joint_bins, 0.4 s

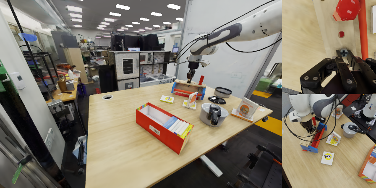R joints -2 37 -10 -76 7 113 -32, 718 -125 133, 0 0 -100, -30 95 0, 21. Camera 241 647 406, 77 -46 -45, -50 -86 2

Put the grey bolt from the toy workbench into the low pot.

128 128 129 128 127 128 129 0
